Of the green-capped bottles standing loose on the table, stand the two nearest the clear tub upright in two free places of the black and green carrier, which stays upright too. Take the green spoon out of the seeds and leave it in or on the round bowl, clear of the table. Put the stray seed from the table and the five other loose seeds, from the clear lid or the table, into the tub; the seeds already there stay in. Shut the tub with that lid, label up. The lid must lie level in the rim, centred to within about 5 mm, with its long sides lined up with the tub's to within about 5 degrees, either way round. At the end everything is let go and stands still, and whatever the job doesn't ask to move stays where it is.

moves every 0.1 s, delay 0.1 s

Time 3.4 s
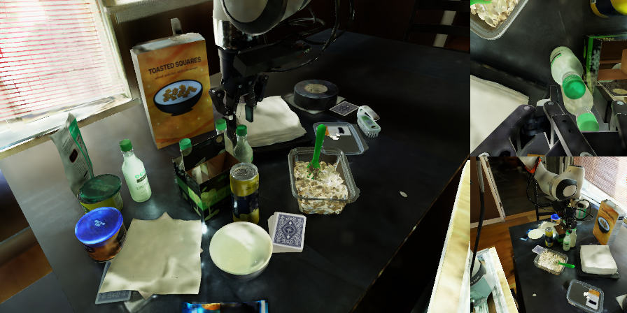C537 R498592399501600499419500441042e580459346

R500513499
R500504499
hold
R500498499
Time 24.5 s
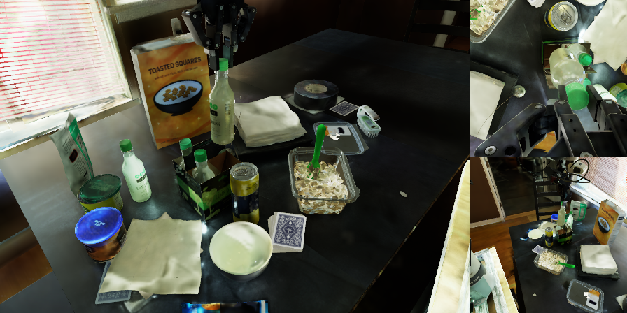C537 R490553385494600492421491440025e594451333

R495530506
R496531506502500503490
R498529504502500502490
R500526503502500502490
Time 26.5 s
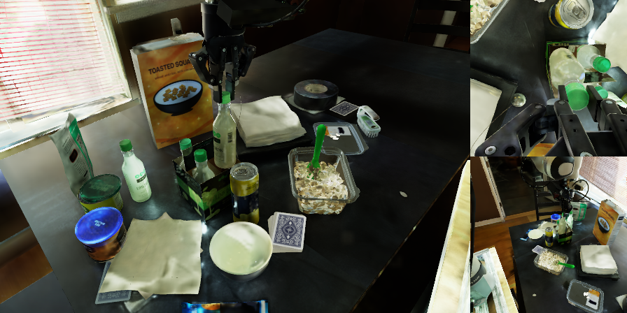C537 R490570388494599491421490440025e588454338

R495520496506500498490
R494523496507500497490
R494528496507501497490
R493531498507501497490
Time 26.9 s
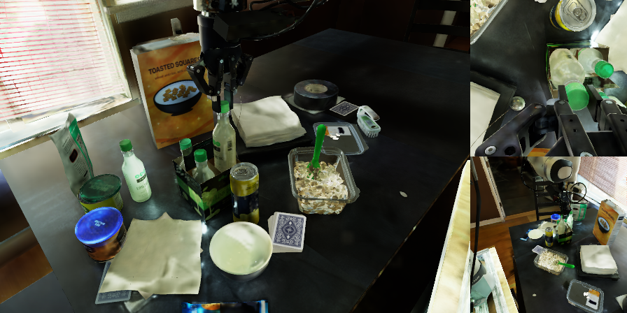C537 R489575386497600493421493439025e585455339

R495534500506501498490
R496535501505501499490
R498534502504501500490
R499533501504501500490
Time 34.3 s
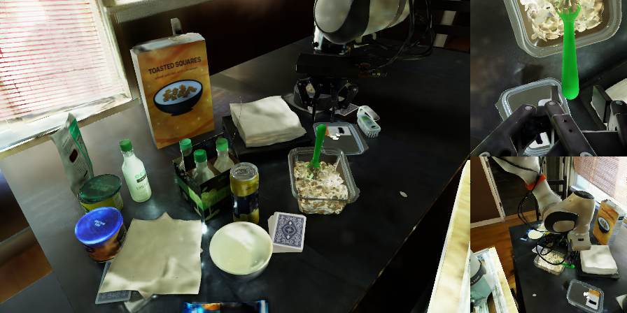C537 R548603416500600498406501534040e593455348

R500532502
R500526503
R499515505
R499507506
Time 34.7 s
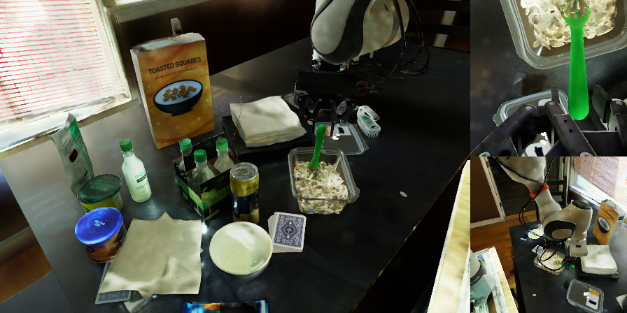C537 R549611415501600497406502534040e589458352

R498501507
R498500507
R498499506502499501490
R499500505502499501490
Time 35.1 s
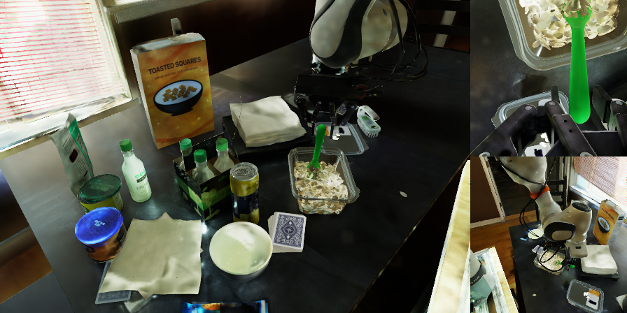C537 R549612415501600497406502534039e588458353

R499500504502499501463
R500501503502500501471
R500501501501500500473
R501501500500500500479
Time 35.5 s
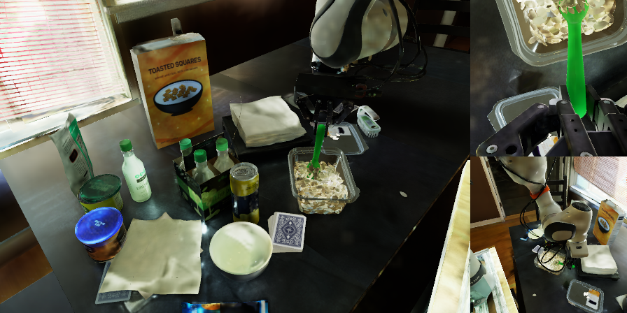C537 R548611417500600499406500534022e589458353

R501501499500500500479
R501501499500500500479
R501501499
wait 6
R501492499
R501483500
R495461491500498500490
R489439481500496500490
R477434458502482499490
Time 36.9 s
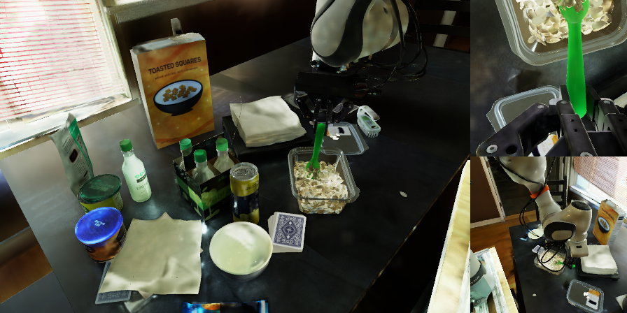C537 R547608417499600500405499532021e591456349

R466437437503469500490
R460452419504462500490
R459466411504459499490
R458475413504458498490
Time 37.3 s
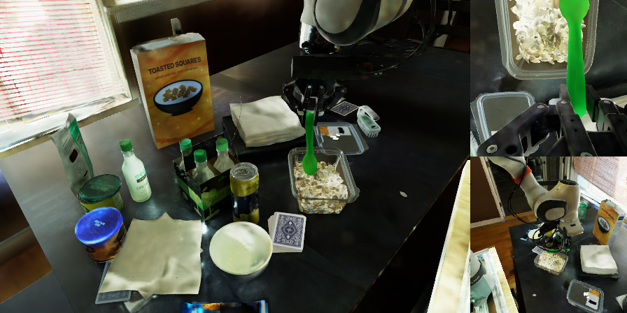C537 R535595402498600503400497504021e597451338

R457479419504458498490
R451479427505458500490
R447479433505458500490
R440479440505458502490
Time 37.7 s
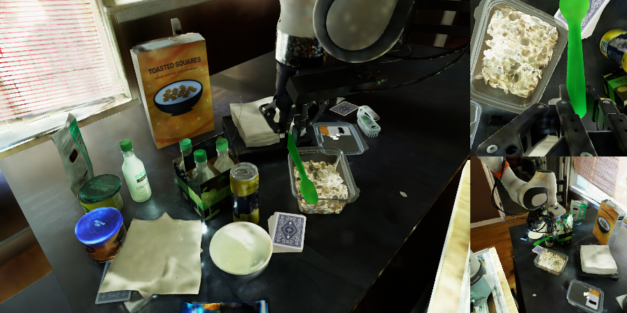C537 R520591376496600505407498462021e599449329

R434479445505458503490
R426480451504458503490
R420482454504458503490
R417495457504455503490
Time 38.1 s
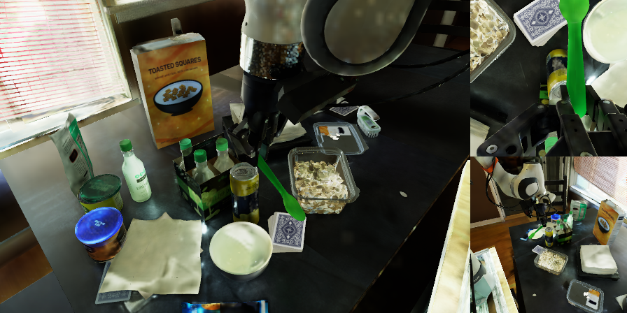C537 R501586358490599506432498427021e597450326

R417506458504452503490
R432535468503465501490
R446559478502479500490
R465571490501490499490
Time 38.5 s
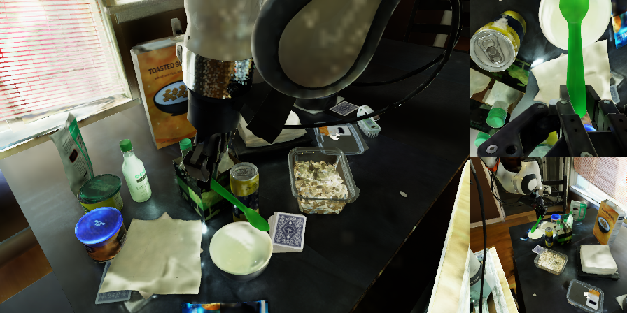C537 R481588345484599504468499405021e584454329

R478572497501496499490
R485555503
R487537504
R488516504
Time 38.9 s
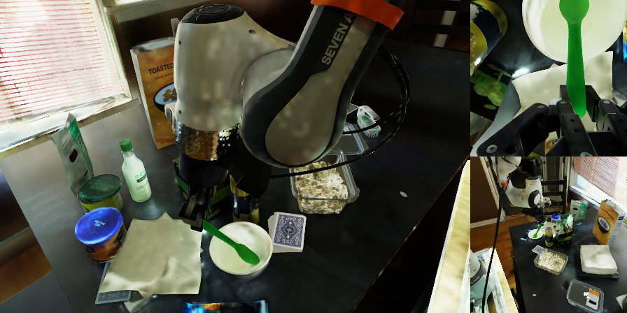C537 R477609342485599502474498403021e568463335

R488502504
R491496503
R493495503
R495496503
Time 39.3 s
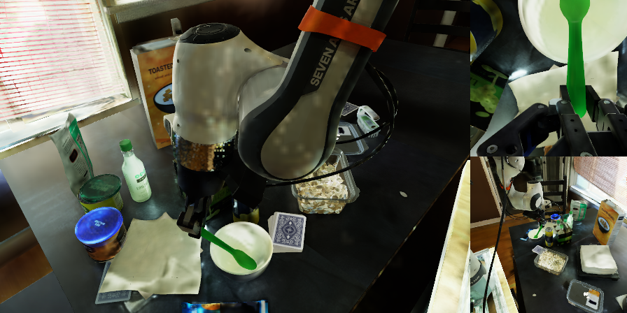C537 R476612342484599502474498403021e564465335

R495496504
R496496503
R497497502
hold
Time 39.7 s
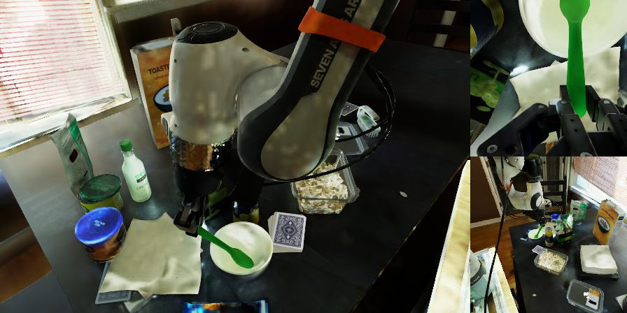C537 R474611343483599504473499404021e564465335

hold
R503500501
R503500500
hold
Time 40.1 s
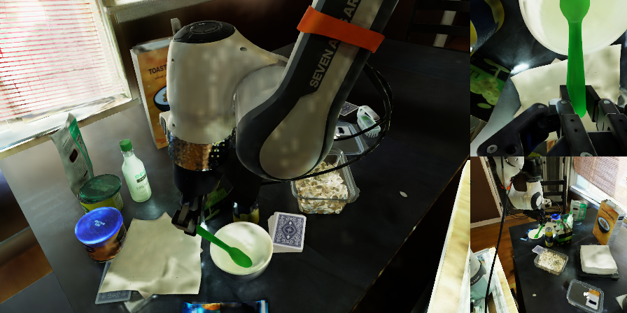C537 R474611343484599504473500404021e564465334

hold
hold
hold
R500499500499500500521
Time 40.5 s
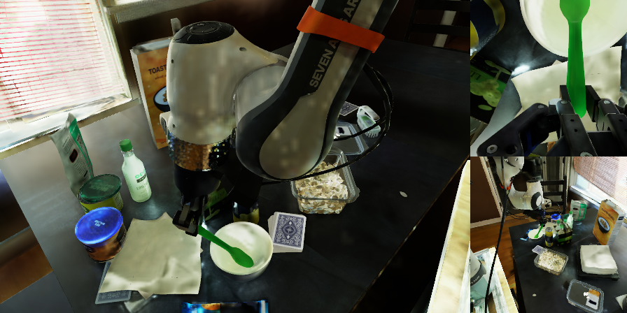C537 R474611343484599504473500404021e564465334

R500499500499500500521
R500499500499500500521
R500499499499500500513
R501490499
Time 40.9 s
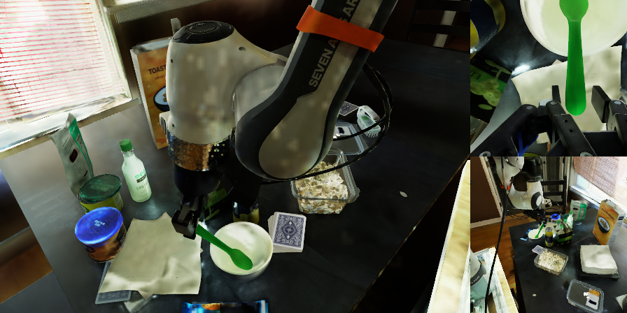C537 R474611343484599504473500404040e564465334

R501481499
R503457500
R505436501
R525428508498503499500
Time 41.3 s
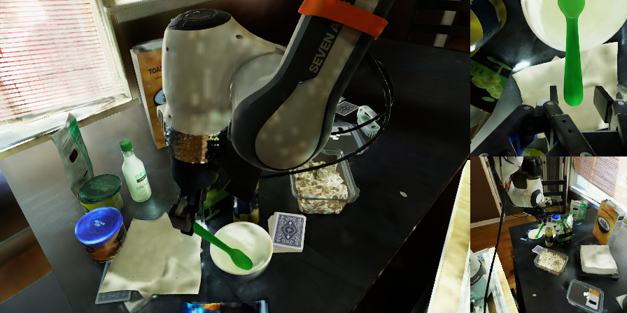C537 R474606343485599504472500404042e568463334

R545428514497506497500
R571452521496510495500
R589476525495513493500
R598496527494515493500
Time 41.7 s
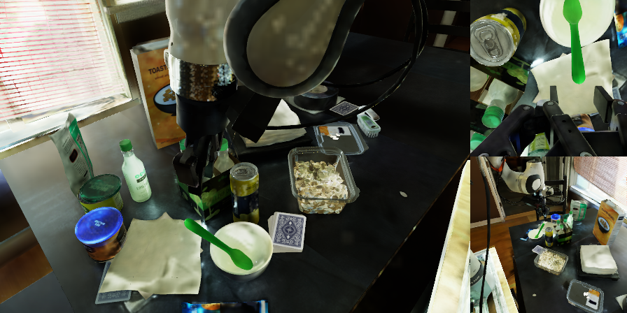C537 R486586349490599502463498407042e586453330

R599506527493515493500
R598509528493515493494
R595507528494516494494
R593506527494516494495
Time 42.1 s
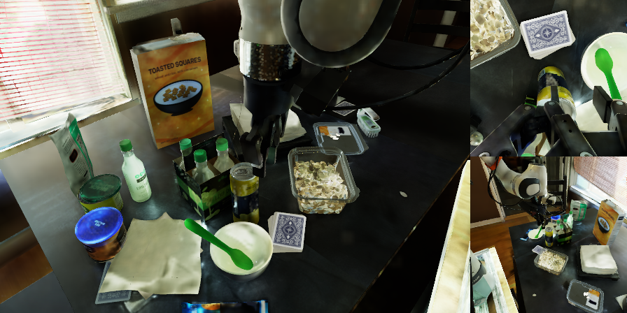C537 R514590359500600496447497415036e599449326

R591505526494516495500
R590504526494516495500
R589504526494516495500
R589504526494516495500
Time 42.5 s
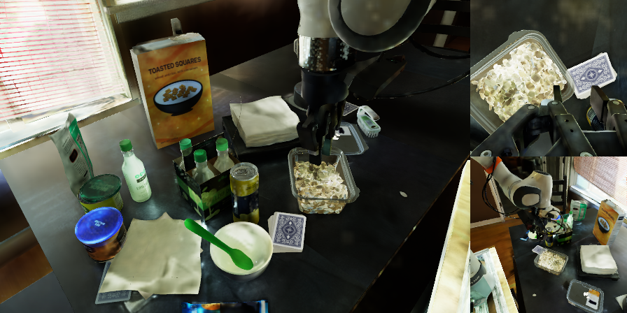C537 R538592367507599490434497425036e607448324

R588505528494515495500
R588506529495515495500
R588507529495515494500
R584519525495515494494
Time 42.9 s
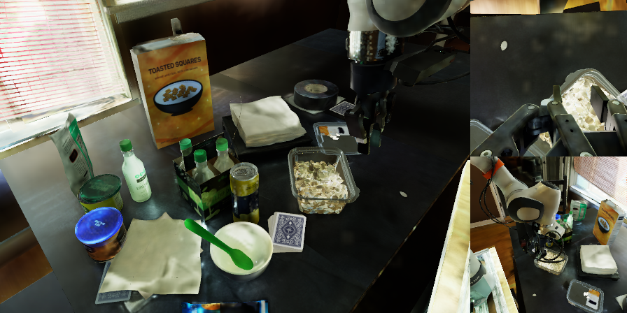C537 R564594376512597481422498438036e614448323

R579530522495515494494
R561553512496510496500
R544573506498505498500
R525580501
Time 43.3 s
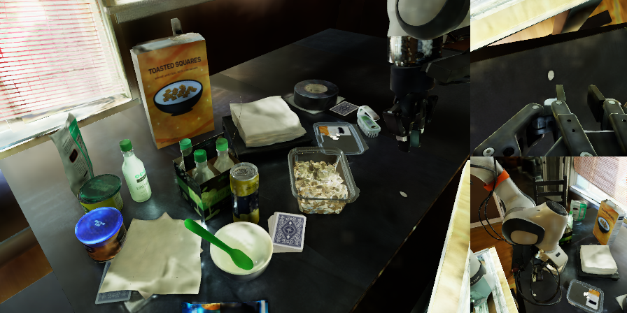C537 R587601381514596474413499451029e613449329

R515580497
R508564498
R504548501
R500529505
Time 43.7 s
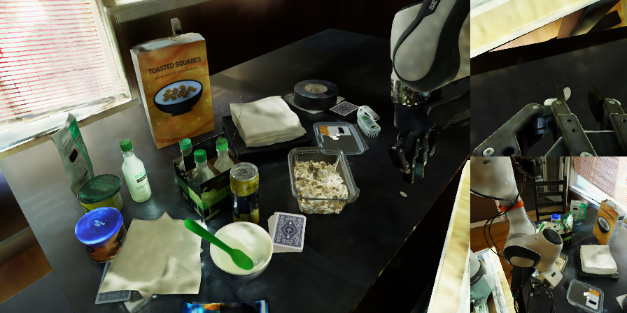C537 R592621379515595473413500451029e601453348

R498516508
R497508509
R497505508
R497504507
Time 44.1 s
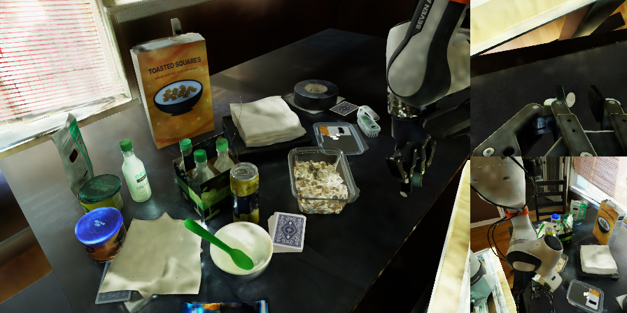C537 R592626379516595472413501451029e597457355

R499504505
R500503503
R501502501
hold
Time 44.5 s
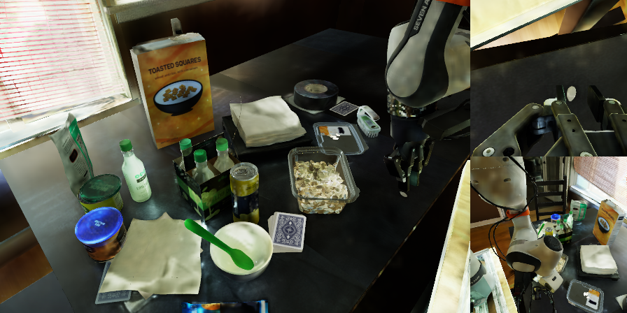C537 R592626380514596474413500451029e597457355

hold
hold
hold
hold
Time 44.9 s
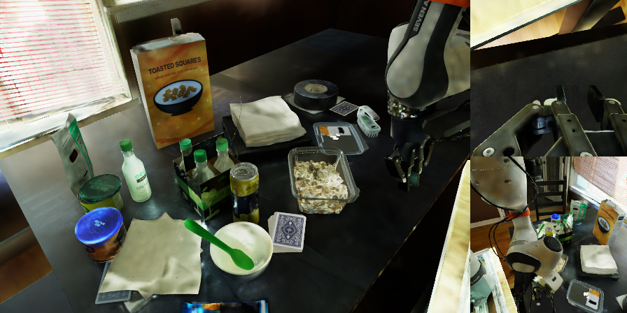C537 R592627381514596474413500451029e597458356

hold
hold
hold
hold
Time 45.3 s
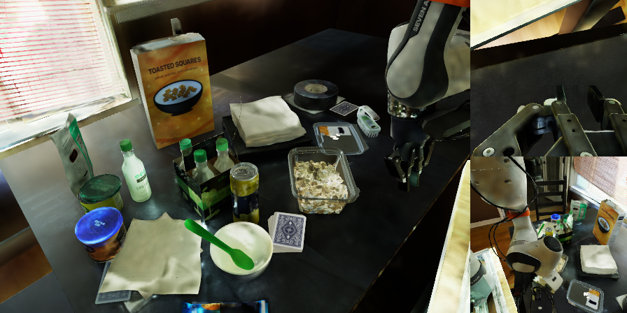C537 R592627381514596474413500451029e597458356

R506500507500503500500
R512500515500507500500
R523500528500513500500
R532500539499517499500
R532501535498515499500
R528501528497512499500
